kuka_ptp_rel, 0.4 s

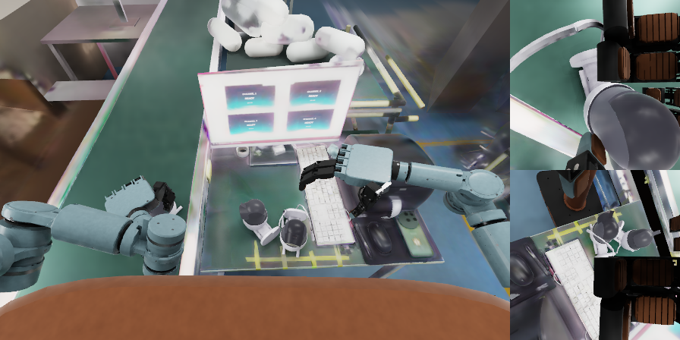R joints 125 -84 78 65 -94 63 -75, 392 -197 270, -17 -2 -99, -72 -69 14, 123, tips -78 -50 122, -114 -187 106, -91 -203 100, -14 -81 60, 5 -91 52. L joints -127 -85 -164 -91 -155 -132 57, 411 294 194, -1 -22 -97, 49 85 -20, 71, tips -76 71 111, -90 156 115, -64 163 113, -12 82 61, 8 91 52. Torso joints 219. Base. Camera 62 3 803, 62 2 -79, 1 -100 -1

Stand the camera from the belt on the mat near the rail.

R: GRIP(123.1)
L: PTP_REL {A1 -0.02, A2 0.39, A3 -0.21, A4 0.12, A5 0.17, A6 0.61, A7 -0.44}
L: GRIP(24.2)
L: SET_thumb({thumb_x 3.1, thumb_y -0.3, thumb_z -0.5})
L: SET_index({index_x 0.5, index_y -1.1, index_z 0.1})
L: SET_middle({middle_x 0.4, middle_y -0.9, middle_z 0.1})
